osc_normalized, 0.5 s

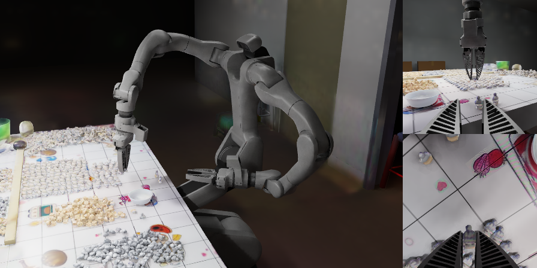R 275 -30 62, 9 -8 -99, 57 82 -1, 20. L 21 113 59, 89 -45 2, -45 -89 0, 32. Base. Camera 467 1606 805, -30 -89 -34, -95 31 0

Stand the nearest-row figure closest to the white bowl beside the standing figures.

[0.003, 0.030, 0.003, 0.125, -0.024, -0.064, 0.70, 0.000, 0.000, 0.000, 0.000, 0.000, 0.000, 0.45, 0.000, 0.000, 0.000]
